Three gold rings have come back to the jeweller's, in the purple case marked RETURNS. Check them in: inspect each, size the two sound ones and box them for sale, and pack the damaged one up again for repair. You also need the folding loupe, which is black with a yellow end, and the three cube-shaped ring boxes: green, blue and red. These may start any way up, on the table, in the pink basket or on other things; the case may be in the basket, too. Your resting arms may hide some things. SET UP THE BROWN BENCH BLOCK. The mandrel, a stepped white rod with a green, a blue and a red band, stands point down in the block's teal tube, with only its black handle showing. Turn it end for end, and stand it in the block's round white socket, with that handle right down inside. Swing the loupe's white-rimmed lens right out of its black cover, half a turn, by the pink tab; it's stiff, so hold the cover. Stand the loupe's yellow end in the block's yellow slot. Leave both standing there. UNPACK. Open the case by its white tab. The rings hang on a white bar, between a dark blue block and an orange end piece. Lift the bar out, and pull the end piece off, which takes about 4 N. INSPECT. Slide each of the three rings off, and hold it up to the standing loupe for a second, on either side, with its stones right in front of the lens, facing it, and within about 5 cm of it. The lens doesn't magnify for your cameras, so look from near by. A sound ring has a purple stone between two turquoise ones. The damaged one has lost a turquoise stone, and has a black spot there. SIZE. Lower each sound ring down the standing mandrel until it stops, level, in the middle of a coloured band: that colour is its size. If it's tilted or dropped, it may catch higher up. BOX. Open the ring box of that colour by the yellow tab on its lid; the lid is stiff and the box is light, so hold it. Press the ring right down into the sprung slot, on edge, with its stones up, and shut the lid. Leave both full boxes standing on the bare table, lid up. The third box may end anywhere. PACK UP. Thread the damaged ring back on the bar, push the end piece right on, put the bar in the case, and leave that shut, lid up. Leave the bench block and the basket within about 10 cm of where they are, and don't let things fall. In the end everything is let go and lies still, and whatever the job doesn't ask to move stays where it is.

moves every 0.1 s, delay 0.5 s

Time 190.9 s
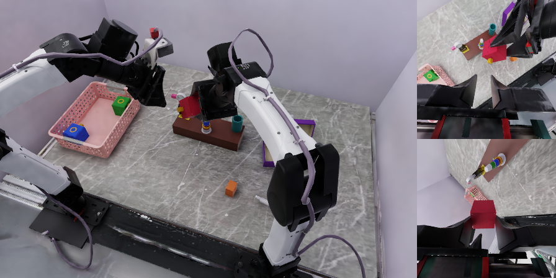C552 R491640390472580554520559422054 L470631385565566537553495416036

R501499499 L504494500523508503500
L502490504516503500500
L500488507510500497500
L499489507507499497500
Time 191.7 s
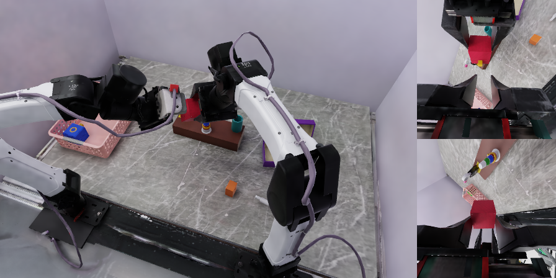C552 R491640387471582550518556419054 L475637378568558546515550414036

hold
hold
L501502499
L500502499
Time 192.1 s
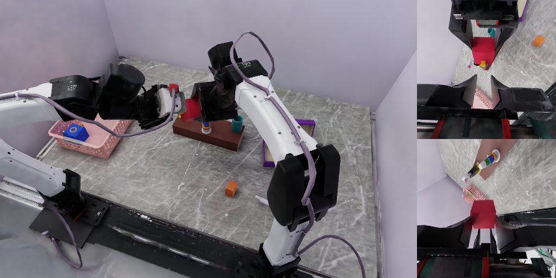C552 R491640388471582550518556419054 L475636379568555548516553417036

L500502499
L500502499
L500502499
L500502499
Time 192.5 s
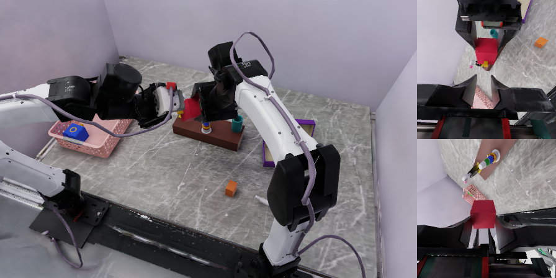C552 R491640388471582550518556419054 L475634380569553550518554418036

L500502499
L500502499
L500502499
L500502499
L500502499
L500502499
L500502500
L500502500
hold
L506505504501501501500
L512508508502502502500
L515510511502503502500
L515505510502503500500
L512501511502502498500
L511498510502501497500
L511500510501500497500
L510502510
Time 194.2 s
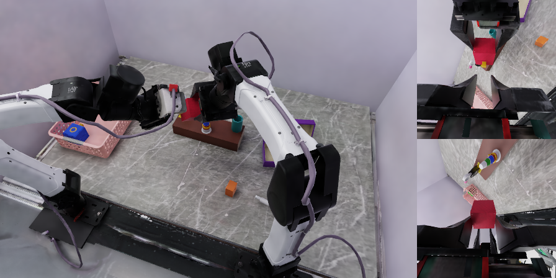C552 R491640388471581550518556419054 L476636380568554549516555418036

L509503510
L508502510
L508500509
L507498508
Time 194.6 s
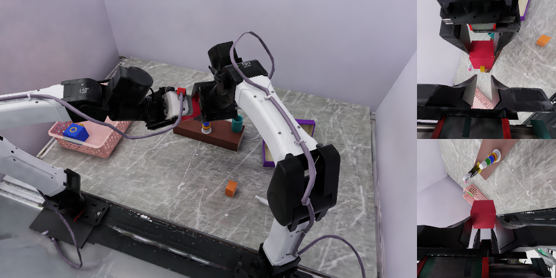C552 R491640388471581550518556419054 L479639382568555548513555418036

L505497506
L504496506
L503496505
L503496505
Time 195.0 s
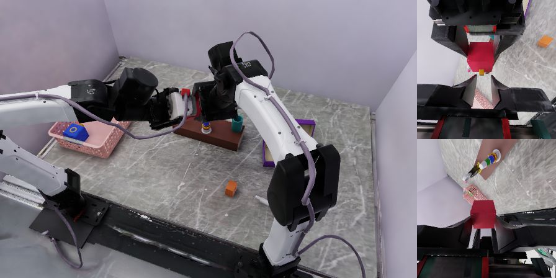C552 R491640388471581550518556419054 L480641383568556548513555418036

L503497504
L502498503
L501499501
hold
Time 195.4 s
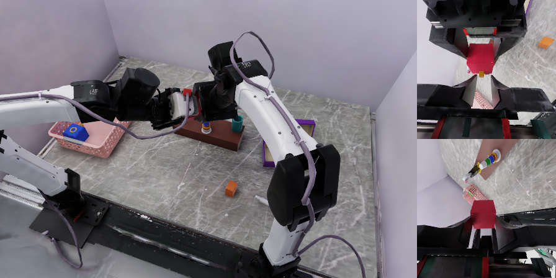C552 R491640388471581550518556419054 L481641384568555548514555418036

hold
hold
L500501500500500501464
L500501500500500501464
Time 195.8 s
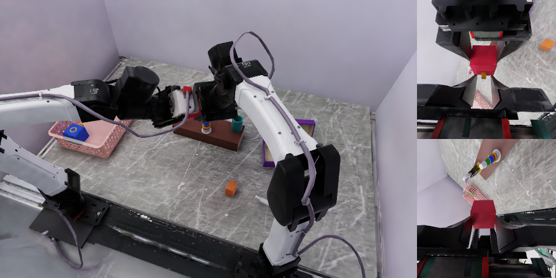C552 R491640388471581550518556419054 L482640385569553549515555418036

L500501500500500501477
L499500500500500501490
L499500500500500501490
L499500500500499501490
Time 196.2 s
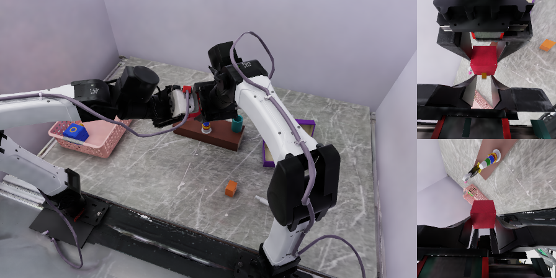C552 R491640388471581550518556419054 L482640385569553549515555418030

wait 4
R497498497499494506490 L505495499502505493490
R494495495499489512490 L509490500504510486490
R494494493498484517490 L509490499505515480490
R491493492497481522490 L508488498507519476490
R490490491498478525490 L506484498509522471490
R491490490498476528490 L506482498510524468490
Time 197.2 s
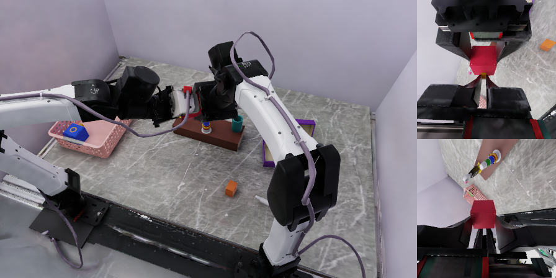C552 R491640388471581550517556419054 L482640385569553548514556418011

R492492490497474530490 L505482498511525466490
R494493490497473531490 L504480497512525465490
R496493491497474531490 L503480497513524465490
R497493491498475530490 L501479497514523466490
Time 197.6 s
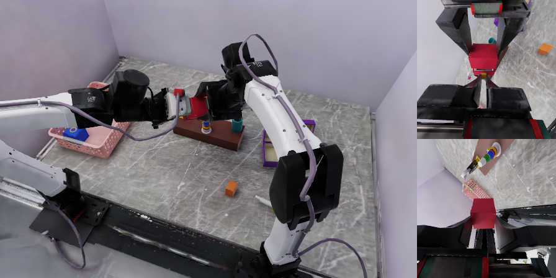C552 R493639388457578545517556419054 L483642386580543542514556418011

R499493493498479526490 L501485499511519471490
R501493495498483523490 L500491501508516475490
R500493495498485519490 L500494501506513480490
R500492495498487518490 L499498501503511483490
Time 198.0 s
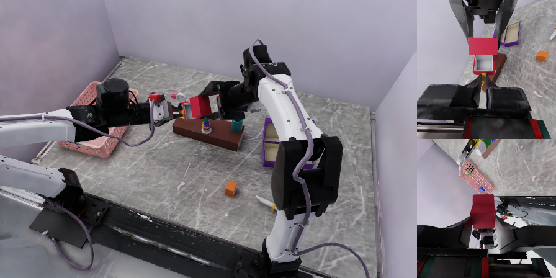C552 R495639388436569534516556418054 L482645388593523530513556418011

R499490493499490514490 L498494498503508487490
R497488490500492511490 L497490494502506491490
R496486489500494509490 L496487492502504494490
R496486490501495507490 L495488493501502495490
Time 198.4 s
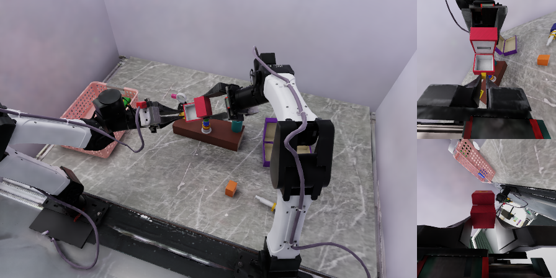C552 R496641389417552519517556419054 L482651392599500516513557419011

R496489492500496506490 L495490494500502496490
R496490492500496505490 L495491494500502496490
R497492494500497505490 L496492496500501497490
R499494497500498503490 L497495497
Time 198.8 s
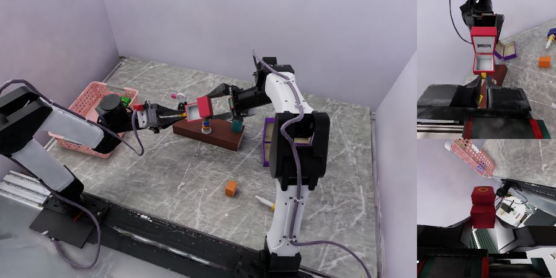C552 R497642390412545513517556419054 L483653394599491510513557419011

R499498499 L498498499
hold
R500502502 L499502501
R501502502 L499502501
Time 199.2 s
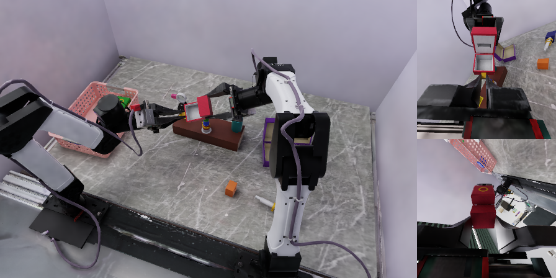C552 R496640389410542511517556419054 L483651392599488507513557419011

R501502502 L500502502
R500502502 L500502502
R500502502 L500501501
R500502502
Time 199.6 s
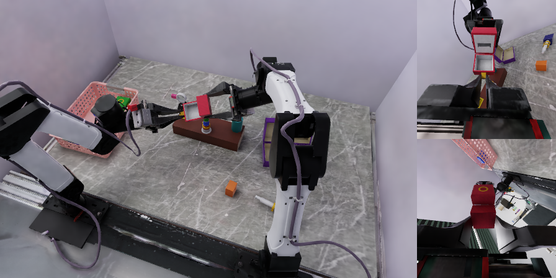C552 R496638388409540509517556419054 L482650391599486506513557419011

R501501502
R500501502
R500501502
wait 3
R500501501501500499522
R500501501501500499522
R501501501501500499521
R501502499
R501503497496501500500 L500498500
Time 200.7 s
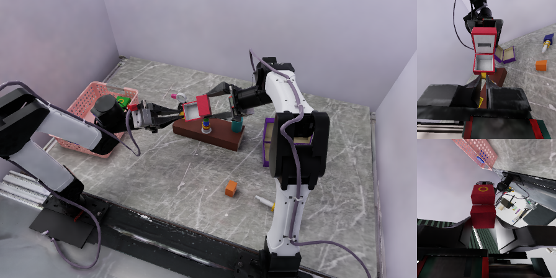C552 R496638388409540509517556419054 L482650391599486507514557419011

R500503497496501500500 L501497499
R500503497496501500500 L501497499
R510497489495498499500 L500497499
R521490481494496499500 L500497499
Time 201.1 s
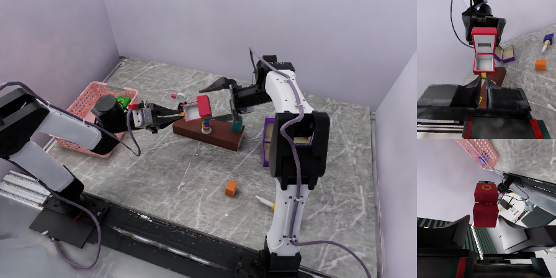C552 R496638389409539510517560422074 L482651392599487508514555418011

R529491485504492492500 L499519497500500514490
R533494493516488485500 L497541494499499529490
R529501500526483479500 L495548489499500542490
R523506502531480475500 L493548487500500549490
R521510504532479474500 L491546484500503554490
R521511505532480473500 L485550480499504559490
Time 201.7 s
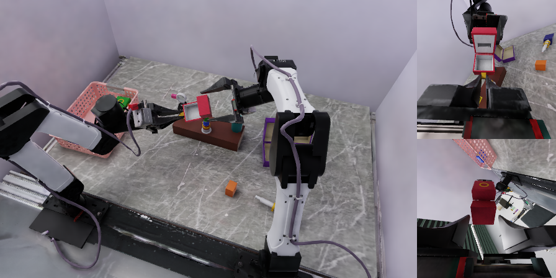C552 R498637387409541508519558421074 L482651392599488508513556418011

R521510508534480473500 L480547477500507561490
R521510512535480472500 L476540476503509561490
R519508515537479471500 L474535477504513559490
R519507519538479471500 L471534479505514557490
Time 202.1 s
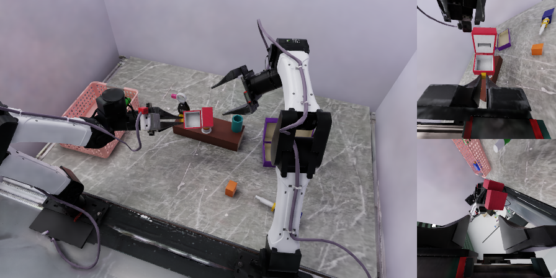C552 R507635391417555511540572443074 L481657390598515510499560420011

R520505522540480471500 L468528480505517555490
R521498524543480471500 L468520480506520552490
R521489522545480471500 L469511482507522550490
R520477524549479471500 L469506483507523548490
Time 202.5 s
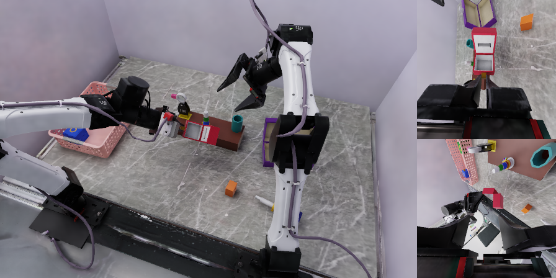C552 R513636393430569518565572477074 L481662386582557507467556424011

R517475521547480473500 L473506483507522546490
R516478517543481475500 L477505484507522543490
R514484513537484478500 L484513487505517533490
R512487511533485480500 L490519490503513524490
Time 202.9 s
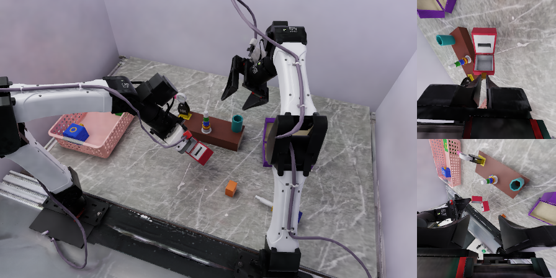C552 R517644397444579527583555509074 L478668382548588503434538435011

R509485512526490486500 L489522493501507516490
R505482512520493491500 L491522494499504511490
R502480513515497495500 L490524493498503508490
R501482509512498497500 L489528492497502508490
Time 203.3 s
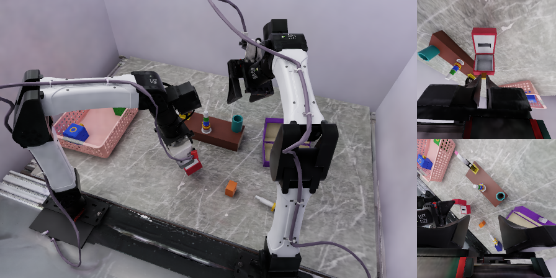C552 R521643398455578544587527541074 L476669379514599505412515454012

R501484505509499498500 L491523493497502507490
R500485503508499498500 L494515494498502506490
R500486502507500499500 L495509494498502505490
R499488501505500499500 L494508494498502506490
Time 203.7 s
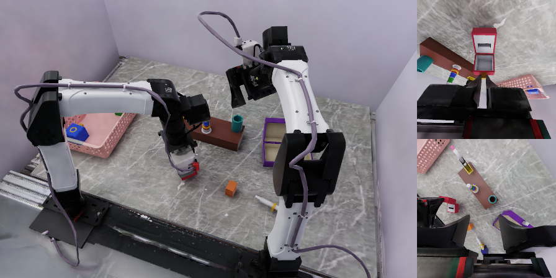C552 R524644399460575552585509553074 L476673378503600508409506460012

R499494500 L492508493498502507490
L492508493498502507490
R500503501 L492507493498502506490
R500504500 L492504494498502505490
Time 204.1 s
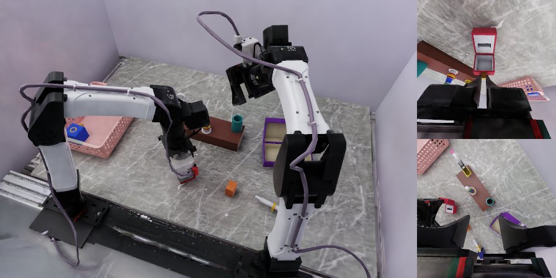C552 R524642401460573556584504554074 L475678378502600507408504460012

R500503500 L492502496498501504490
R500503500 L493502497498501503490
R500503500 L495501498
R500503500 L497501498
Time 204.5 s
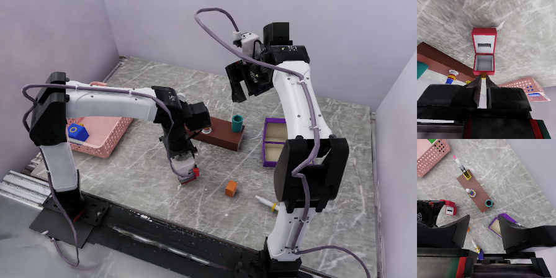C552 R524639401461570559584501554074 L475679377501600507408503461012

R500503500 L498501498
R500503500 L498501499
R500503500 L498501499
R500503500 L498501499
